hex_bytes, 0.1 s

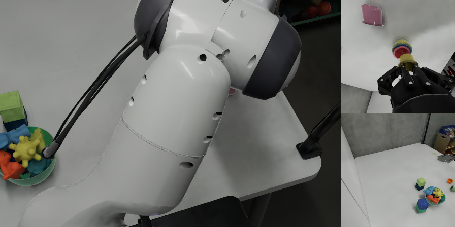R 42 1041 798, -46 89 1, -3 0 -100, 22. Camera 1152, 0 81 58, 100 0 0

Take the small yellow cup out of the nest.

8077FC8038027F58007E9
